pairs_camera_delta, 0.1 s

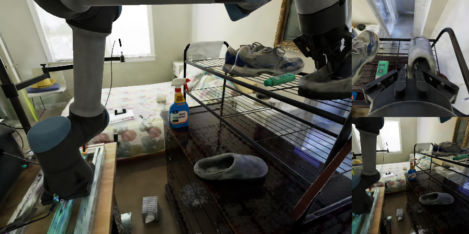R 371 -130 418, 56 63 54, 35 41 -84, 18. Camera 473, -3 -89 -45

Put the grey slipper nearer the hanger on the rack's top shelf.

position x=+3 y=+4 z=+3 rotation rx=-0.1 ry=+0.0 rz=+0.2 grip=-18
